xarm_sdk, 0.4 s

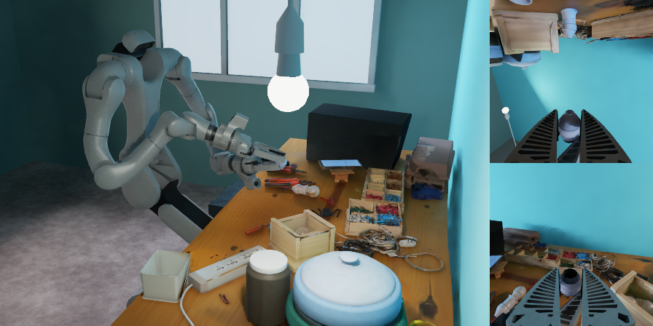R 533 17 234, 90 29 -32, 31 -95 1, 41. L 536 17 202, 87 -43 26, 44 90 2, 40. Camera 1074 -1590 828, -36 87 -34, 92 39 0
right.set_servo_cartesian([532.6, 17.0, 233.7, 178.3, -71.5, 19.6])
right.set_gripper_position(289)
left.set_servo_cartesian([535.7, 17.2, 202.0, 5.4, 75.1, -20.8])
left.set_gripper_position(286)

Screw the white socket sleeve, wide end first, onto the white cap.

right.set_servo_cartesian([526.0, 15.7, 238.1, 179.1, -71.2, 18.6])
right.set_gripper_position(386)
left.set_servo_cartesian([535.8, 17.4, 200.0, 5.4, 75.1, -20.9])
left.set_gripper_position(182)
